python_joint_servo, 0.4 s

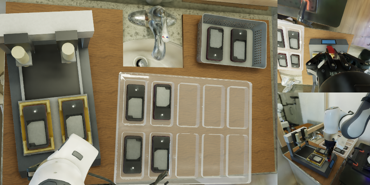R joints 16 -2 23 -157 1 156 26, 309 250 110, 0 1 -100, -19 98 1, 27. Camera 435 236 868, 8 -23 -97, 6 -97 23
arm.servo_j([0.284, -0.030, 0.397, -2.747, 0.021, 2.723, 0.452])
arm.gripper.move(0.027)

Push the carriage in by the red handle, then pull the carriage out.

arm.servo_j([0.287, -0.037, 0.399, -2.737, 0.015, 2.697, 0.458])
arm.gripper.move(0.069)
